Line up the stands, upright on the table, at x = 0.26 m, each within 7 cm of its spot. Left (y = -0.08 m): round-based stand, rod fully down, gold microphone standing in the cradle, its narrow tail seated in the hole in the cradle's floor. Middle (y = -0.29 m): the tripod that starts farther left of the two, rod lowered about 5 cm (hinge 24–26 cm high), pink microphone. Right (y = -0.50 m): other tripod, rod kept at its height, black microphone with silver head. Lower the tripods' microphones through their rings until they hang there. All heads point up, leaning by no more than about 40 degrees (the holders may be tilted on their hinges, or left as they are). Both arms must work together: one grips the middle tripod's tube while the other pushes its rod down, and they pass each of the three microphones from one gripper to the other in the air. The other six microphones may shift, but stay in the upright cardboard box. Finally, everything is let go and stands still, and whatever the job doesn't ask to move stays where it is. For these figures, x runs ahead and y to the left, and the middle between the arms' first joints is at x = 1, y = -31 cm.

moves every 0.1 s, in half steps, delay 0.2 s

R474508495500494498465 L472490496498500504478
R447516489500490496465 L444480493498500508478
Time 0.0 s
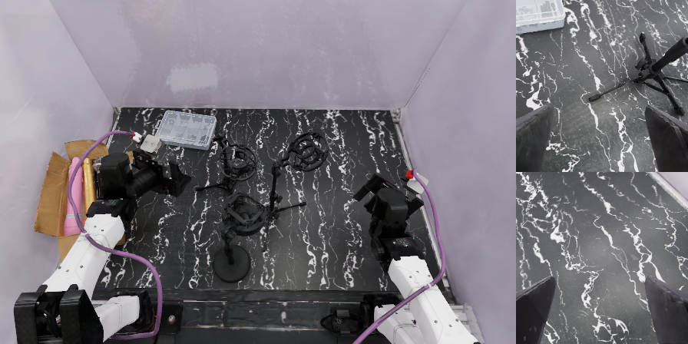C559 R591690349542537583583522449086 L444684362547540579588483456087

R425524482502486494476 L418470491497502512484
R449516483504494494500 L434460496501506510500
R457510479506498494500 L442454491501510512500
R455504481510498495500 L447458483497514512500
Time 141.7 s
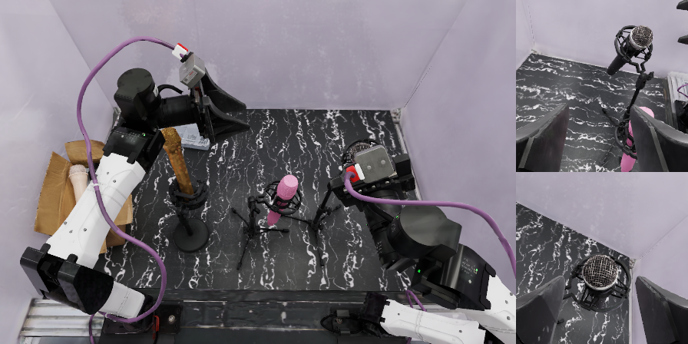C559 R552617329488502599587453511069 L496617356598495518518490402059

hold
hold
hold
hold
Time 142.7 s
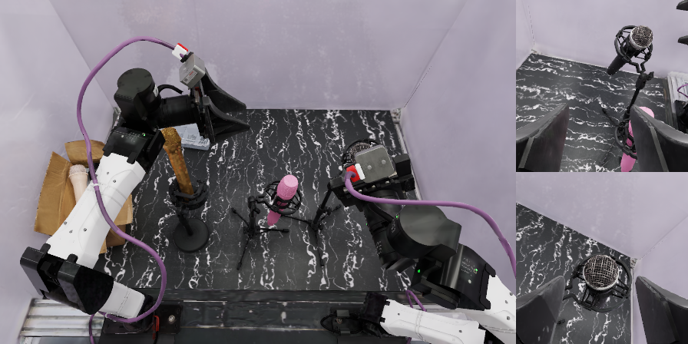C559 R551617329488502599588453511069 L496617356598495518518490402059

done
